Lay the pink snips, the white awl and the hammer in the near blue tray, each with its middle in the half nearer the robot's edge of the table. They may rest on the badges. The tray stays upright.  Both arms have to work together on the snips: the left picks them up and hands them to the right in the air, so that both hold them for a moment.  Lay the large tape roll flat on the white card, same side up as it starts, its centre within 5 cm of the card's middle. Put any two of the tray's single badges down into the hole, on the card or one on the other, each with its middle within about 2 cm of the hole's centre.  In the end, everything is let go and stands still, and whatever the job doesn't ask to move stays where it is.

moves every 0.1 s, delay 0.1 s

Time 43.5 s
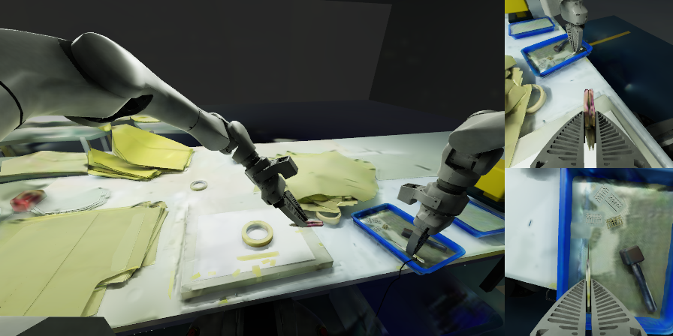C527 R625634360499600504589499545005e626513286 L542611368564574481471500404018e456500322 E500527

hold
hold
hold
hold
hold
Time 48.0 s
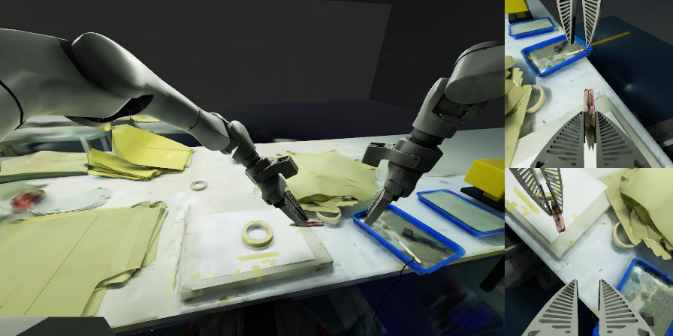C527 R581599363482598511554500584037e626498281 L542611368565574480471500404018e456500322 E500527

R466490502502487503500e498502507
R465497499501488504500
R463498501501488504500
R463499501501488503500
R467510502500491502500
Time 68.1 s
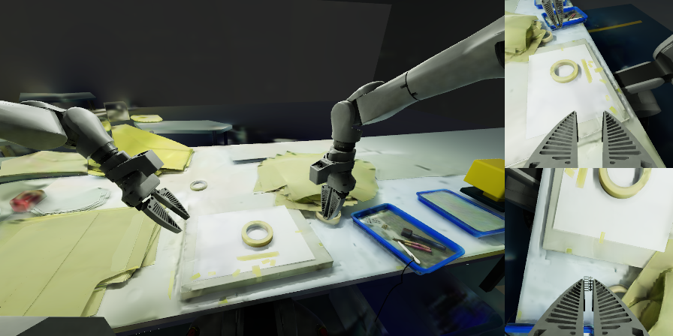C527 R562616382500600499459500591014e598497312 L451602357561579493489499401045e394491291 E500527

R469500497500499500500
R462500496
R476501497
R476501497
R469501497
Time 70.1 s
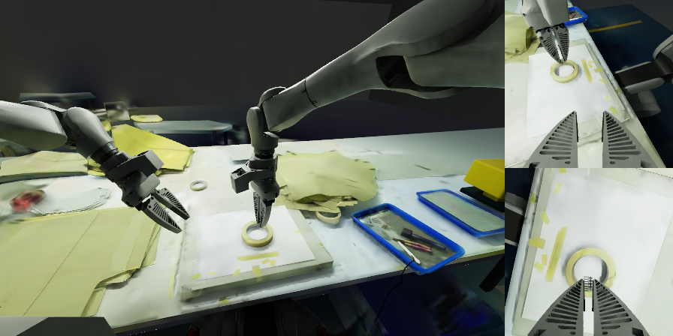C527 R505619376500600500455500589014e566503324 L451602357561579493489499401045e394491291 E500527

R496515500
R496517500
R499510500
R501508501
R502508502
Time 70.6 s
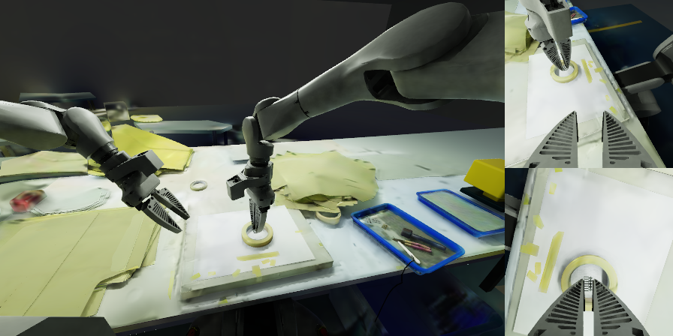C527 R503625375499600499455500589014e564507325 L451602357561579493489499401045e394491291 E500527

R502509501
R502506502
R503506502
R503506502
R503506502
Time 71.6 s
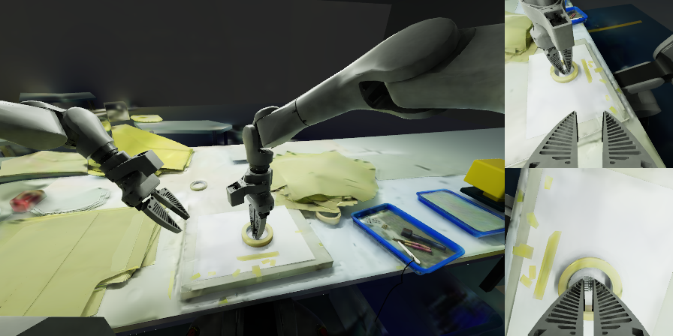C527 R503630375499600499456500590014e563510325 L451602357561579493489499401045e394491291 E500527

R503500502
R503500502
R502500502
R501500502
hold
hold
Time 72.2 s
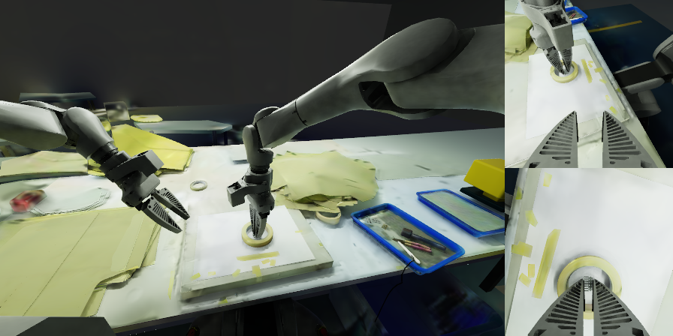C527 R504630376499600500455500590014e563510325 L451602357561579493489499401045e394491291 E500527

hold
hold
R500500500500499500514
R500500500500499500513
R500500499500500500508
hold
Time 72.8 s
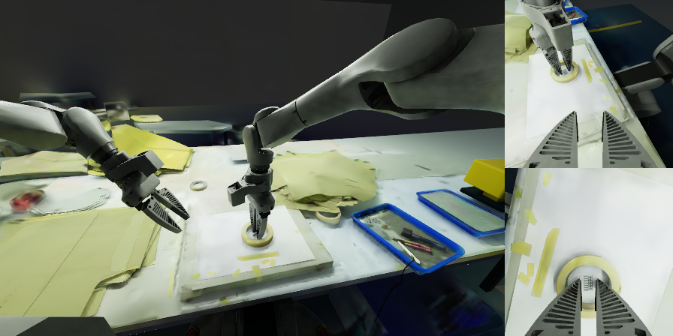C527 R504630376499600500455500589025e563510325 L451602357561579493489499401045e394491291 E500527

hold
hold
R500485500
R501469500
R518464503500506500500
R534467505500511500500
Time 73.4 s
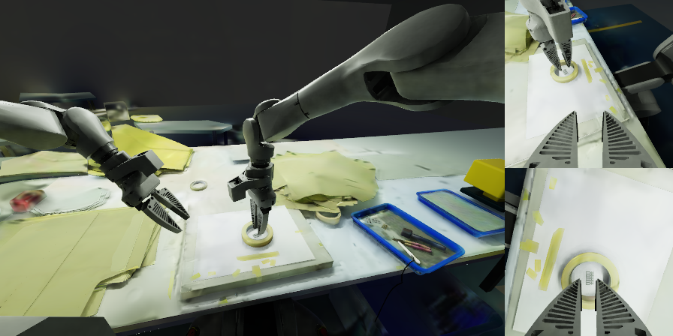C527 R506622376500600500457500590025e567506324 L451602357561579493489499401045e394491291 E500527

R541480506500513500500
R539491506500512501500
R537497505500511501500e528500495
R537498504500512500500
R537499505500512500500
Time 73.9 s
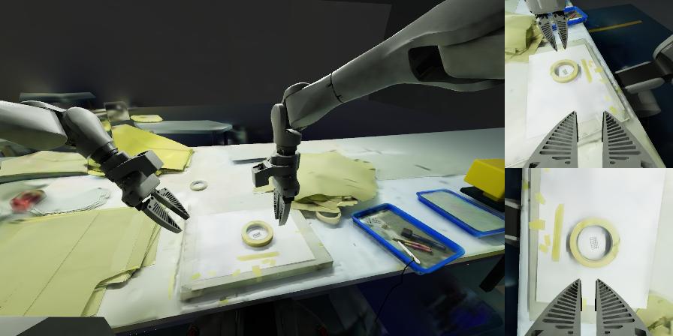C527 R526617379500600500476500597025e579500321 L451602357561579493489499401045e394491291 E500527

R537499504500511500500
R537498504500511501500
R536498504500512501500
R536498505500512500500
R536498504500512500500
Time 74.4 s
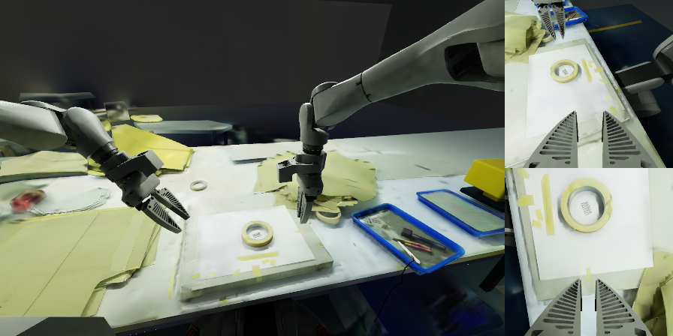C527 R545617381500600499495501600025e590500318 L451602357561579493489499401045e394491291 E500527

R536498505501512501500e523507491
R537498505501512501500e523508491
R538500504500511500500
R538501503499511500500
R538500505500511500500
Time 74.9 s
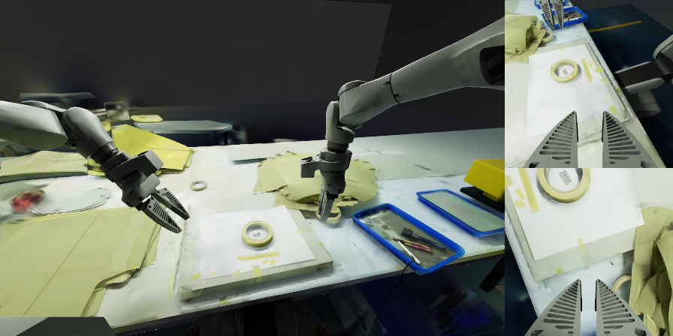C527 R563617383500600500514500599025e598502314 L451602357561579493489499401045e394491291 E500527

R538499505500511500500
R538499504500512500500
R538499504500512500500
R538499504500512500500
R537499504500511500500e512511494
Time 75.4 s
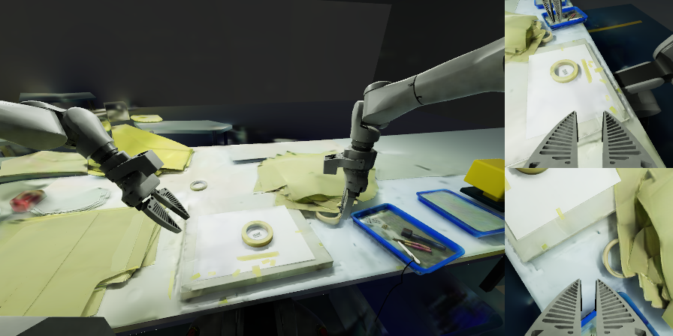C527 R582616386500600501533499594025e604505311 L451602357561579493489499401045e394491291 E500527

R536500503500511501500e511512494
R538502502500512501500
R539501503500512500500
R537501503499512500500
R537501503499511500500
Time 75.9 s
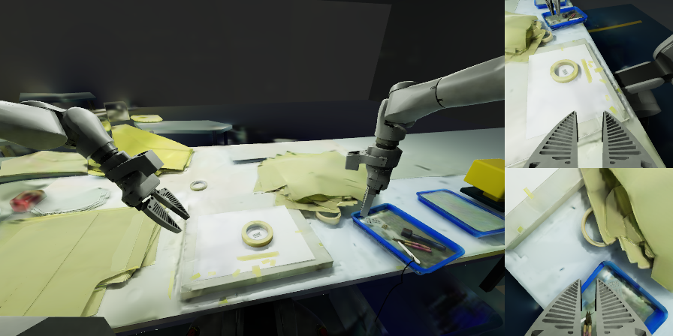C527 R601616388500600501551500586025e608509308 L451602357561579493489499401045e394491291 E500527

R537502503500511500500
R537502503500511500500
R535510502500510500500
R529516502500509500500
R521518501499507501500
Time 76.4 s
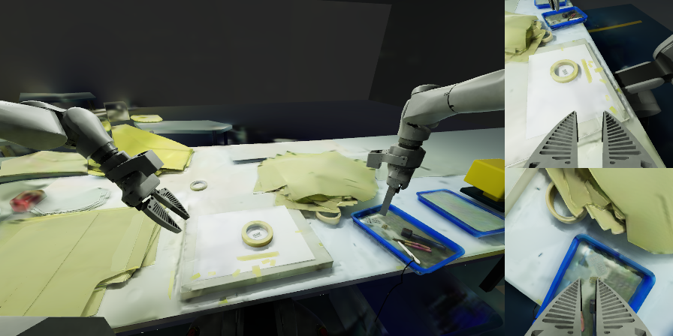C527 R619619390501600501566499575025e608515309 L451602357561579493489499401045e394491291 E500527

R513514502499505501500
R505515501
R498515501
R497514501
R497511501
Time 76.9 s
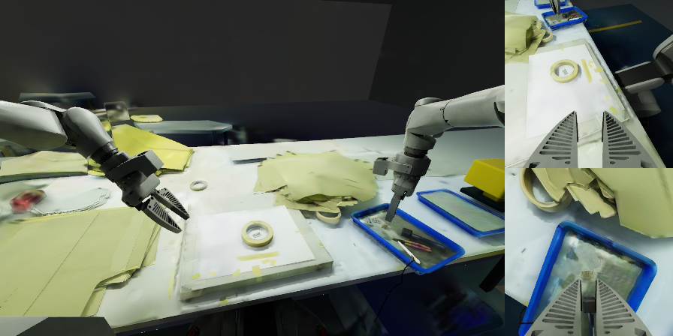C527 R624625390501600499569500572025e606522311 L451602357561579493489499401045e394491291 E500527

R497509501
R496508501
R496508501
R496508501
R497506502
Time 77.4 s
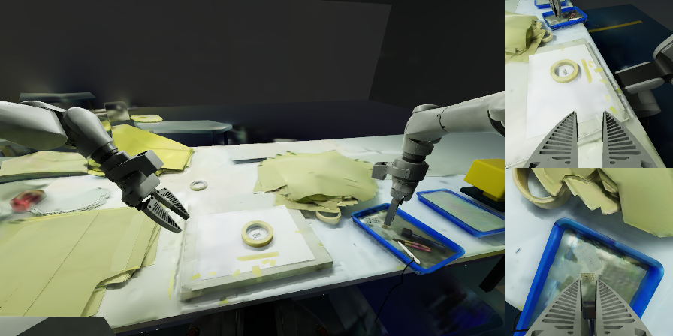C527 R624629390501600499569500572025e606524311 L451602357561579493489499401045e394491291 E500527

R497503502
R496501501
R495501501
R496500501
R498500501
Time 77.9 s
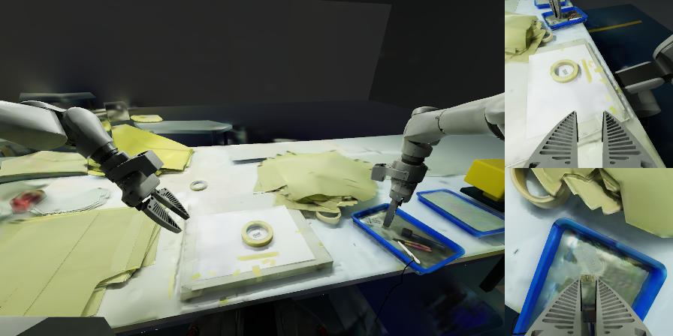C527 R623630390501600499569500572025e606525312 L451602357561579493489499401045e394491291 E500527

hold
hold
hold
hold
R499503500500501500514
R499506501500501500514
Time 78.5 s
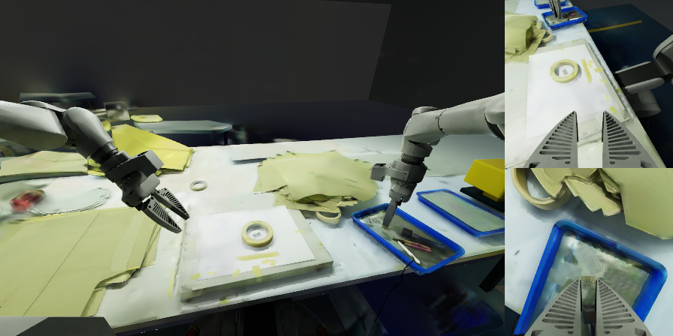C527 R623630391500600500569500572030e605526312 L451602357561579493489499401045e394491291 E500527

R500505500500501500508
R500505499
R499505500
R499506499
R500505500
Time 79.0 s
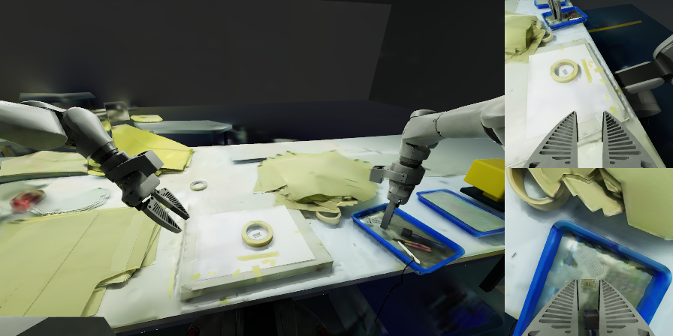C527 R622633391500600500570500572037e605527312 L451602357561579493489499401045e394491291 E500527

R500503500
R499503500
R499502500
R500502500
hold
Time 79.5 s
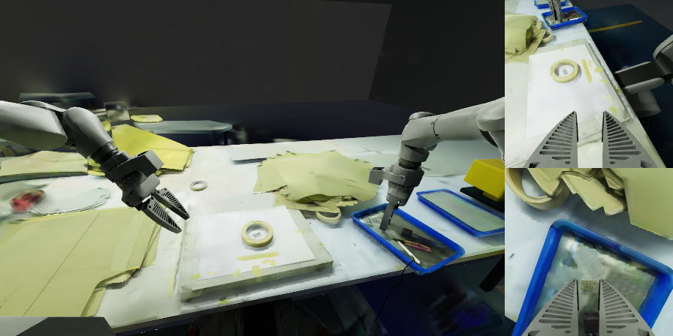C527 R622634391500600500570500572037e604528312 L451602357561579493489499401045e394491291 E500527

hold
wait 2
R499501500500501500495
R499501500500501500495
R500501500500500500495
R501501499500500500495
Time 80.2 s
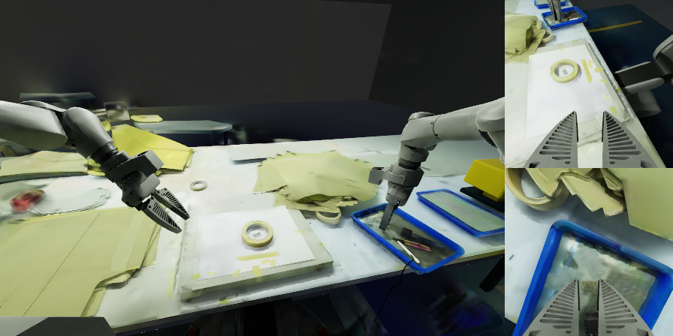C527 R622634391500600500570500571033e604528312 L451602357561579493489499401045e394491291 E500527

R501501499500500500495
R501500500500500500495
R501500500500500500495
R501501500500500500495
R501500499500500500495
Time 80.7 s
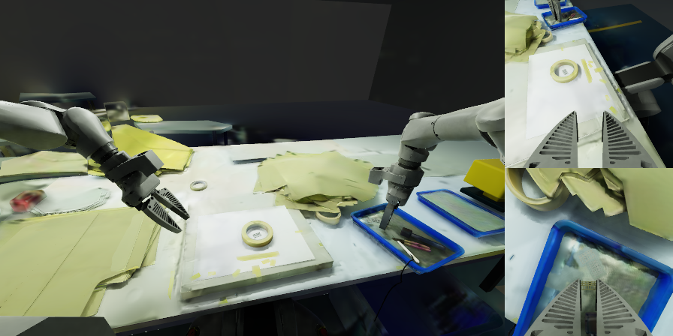C527 R622634391499600500570500571026e604528312 L451602357561579493489499401045e394491291 E500527

R501500499500500499495
R501500500500500499495
R500500500500500500508
hold
hold
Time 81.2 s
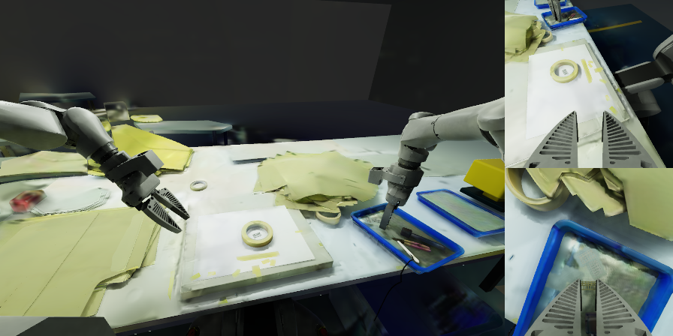C527 R622634391500600500570500571025e605527312 L451602357561579493489499401045e394491291 E500527

hold
R501484500
R501468500
R491455500500498500500
R481451499500495499500
R471466499501493499500
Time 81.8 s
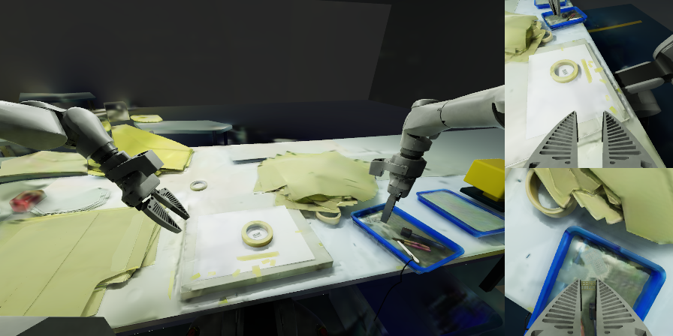C527 R617621390499600499567501574025e607519311 L451602357561579493489499401045e394491291 E500527

R468482499501492499500
R466491496501491499500
R478494498501494500500
R477495498500495500500
R470497498500493500500
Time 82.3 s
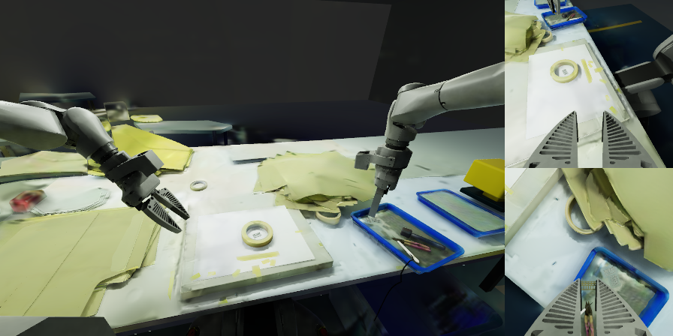C527 R604617388500600500558500582025e608510309 L451602357561579493489499401045e394491291 E500527

R461497497500491500500
R476496498501494500500
R476496499501494500500
R470497498500493500500
R462497497500491500500
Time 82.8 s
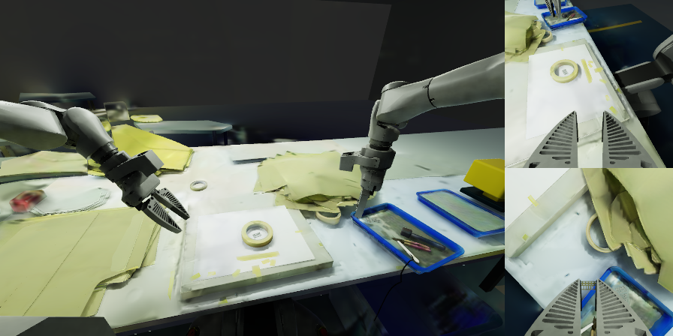C527 R588617387500600500546500589025e606507310 L451602357561579493489499401045e394491291 E500527

R476497498500494500500
R477497498500495500500
R470497497501493500500
R462497496501491500500
R476497498500494499500e494502504
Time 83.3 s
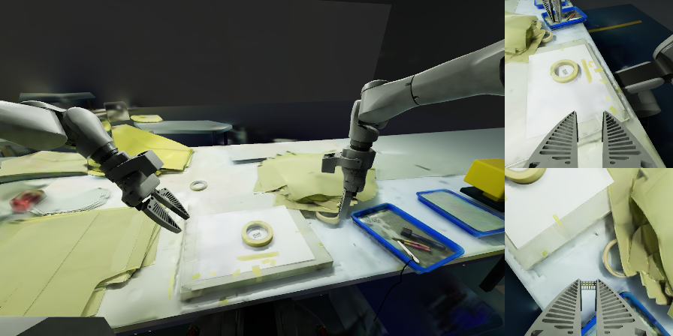C527 R573616385499600500534500594025e602506312 L451602357561579493489499401045e394491291 E500527

R477497498500494499500e493504505
R473502495500493499500
R466501494500491499500
R478500497500494499500
R478500498500494500500
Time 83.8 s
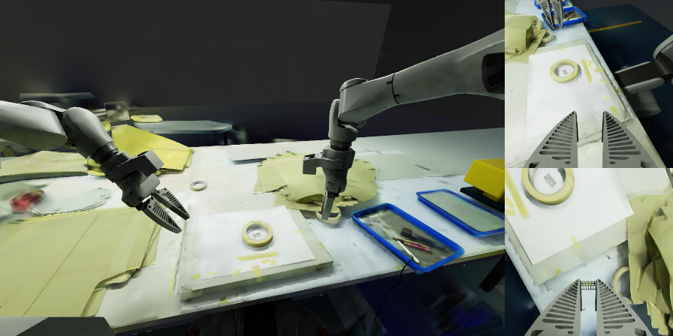C527 R559616383499600500523500597025e597506315 L451602357561579493489499401045e394491291 E500527

R471500497500493500500
R463499496500490500500
R475500497500493499500
R475500497500494499500
R469499496500492500500
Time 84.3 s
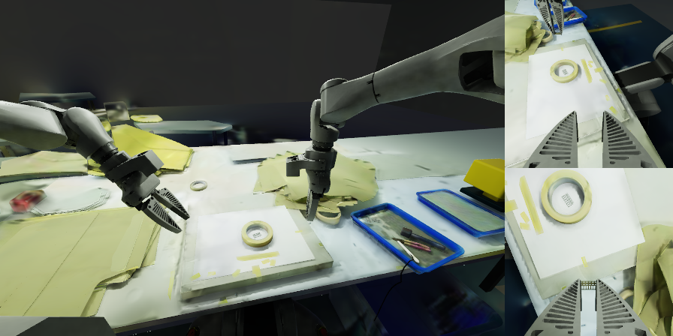C527 R545616382500600500512500599025e591506318 L451602357561579493489499401045e394491291 E500527

R464499496500491500500e483505508
R477500497500494500500e489506505
R479502497500494499500
R472500497500493499500
R463499497501491499500
